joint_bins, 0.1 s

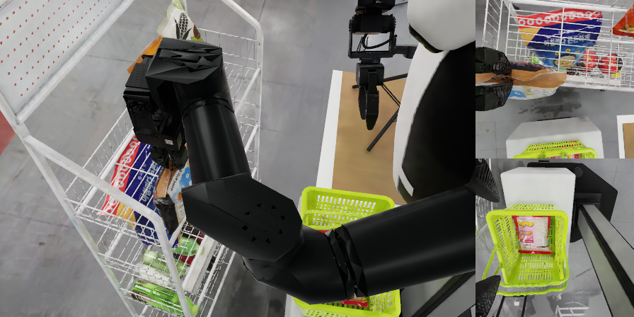R joints -36 -106 81 -142 61 -34 11, 74 -227 130, -12 53 -84, 3 85 53, 96. L joints -85 21 -83 -91 -5 65 -86, 501 17 231, 1 -14 -99, -99 15 -4, 9. Camera 302 509 923, 8 -60 -79, -99 -13 0

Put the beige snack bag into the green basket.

128 128 128 128 128 128 128 255 125 129 128 123 128 130 125 7
